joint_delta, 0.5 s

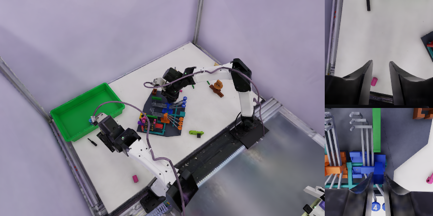R joints 35 112 86 -33 -2 -6, 377 -38 84, 38 33 -86, 66 -75 0, 16. L joints 12 62 62 -48 0 0, 273 364 211, 64 14 -75, 21 -98 0, 33. Camera -167 411 1055, 45 -33 -83, -60 -80 0

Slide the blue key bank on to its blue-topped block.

R535499500496501526484 L500500500500500500499
